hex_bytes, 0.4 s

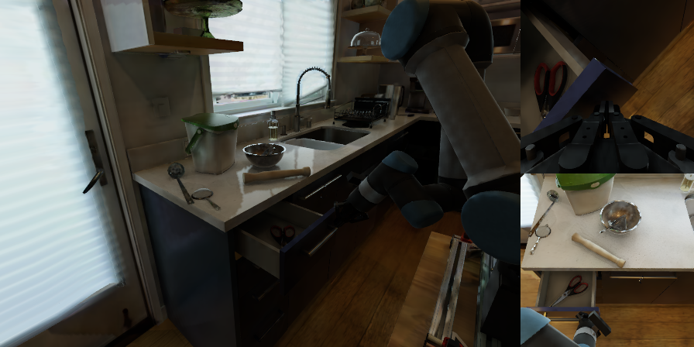R 254 463 726, -39 85 35, 92 39 7, 1. Camera 393, -1 36 93, 100 2 0

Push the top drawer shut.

A2F5A1AAFA0D9E080EFFA
